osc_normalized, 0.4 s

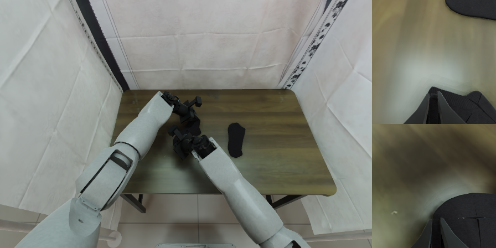R 550 104 46, 42 52 -74, 78 -62 1, 9. L 708 7 41, 6 -70 -71, -99 -12 3, 9. Base. Head 0 56. Camera 160 58 797, 56 0 -83, 1 -100 0

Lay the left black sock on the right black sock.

[-0.039, -0.311, 0.274, -0.032, 0.013, 0.264, 1.00, 0.040, -0.061, 0.281, 0.009, -0.034, 0.264, 1.00, 0.000, 0.000, 0.000, 0.000, 0.000]
